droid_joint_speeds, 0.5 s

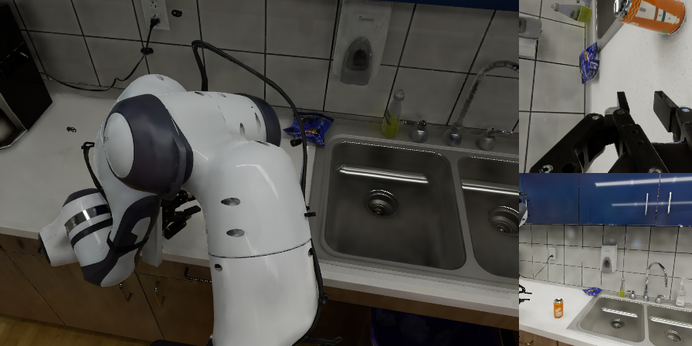R joints 20 45 35 -118 -93 86 49, 490 265 310, 70 -63 -33, -42 1 -91, 30. Camera -115 8 1115, 67 11 -74, 16 -99 0

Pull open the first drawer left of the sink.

[0.23, 0.21, 0.06, 0.19, 0.21, -0.20, 0.09, 0.65]
